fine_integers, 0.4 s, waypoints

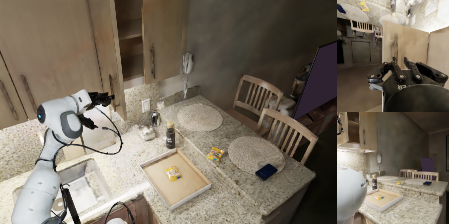R 219 483 730, 92 31 -26, -32 95 0, 36. Camera -152 -501 1354, 48 66 -58, 80 -59 0
21905,48287,73033,-3014,18120,2282,3574

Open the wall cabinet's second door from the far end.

19050,43749,72386,-3132,18272,2317,3535
